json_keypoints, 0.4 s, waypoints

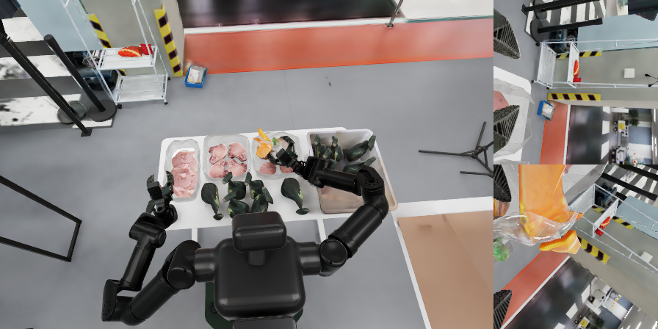R 636 -139 222, 86 42 -30, 51 -68 53, 94. L 455 422 282, 93 25 -27, 26 -97 -1, 57. Camera -132 31 1374, 49 -2 -87, -5 -100 -1
{"right": {"points": [533.5, -189.8, 257.4, 607.0, -100.7, 191.7, 665.7, -177.9, 251.9]}, "left": {"points": [342.9, 392.1, 314.4, 464.5, 385.0, 282.1, 444.6, 459.4, 282.7]}}

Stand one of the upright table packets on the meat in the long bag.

{"right": {"points": [470.4, -219.7, 269.7, 540.4, -130.9, 199.7, 602.0, -201.5, 265.6]}, "left": {"points": [284.6, 423.9, 292.5, 405.6, 405.7, 261.6, 391.7, 482.6, 260.6]}}
